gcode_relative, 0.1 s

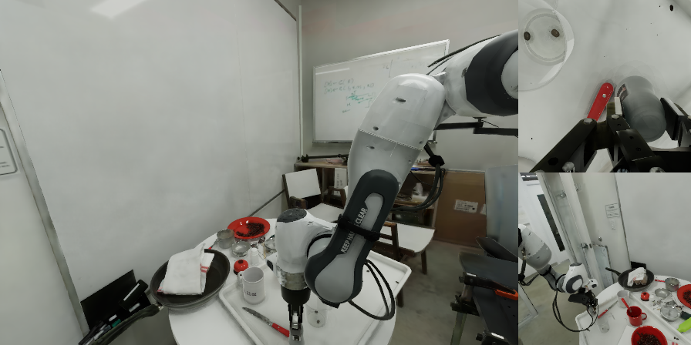R 575 157 88, -1 0 -100, -37 93 0, 36. Camera 392 565 649, 54 -80 -25, -84 -55 -6

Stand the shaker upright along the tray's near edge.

G91 G1 X-0.1 Y-0.2 Z4.3 A0.0 B0.0 C0.0 S0.2
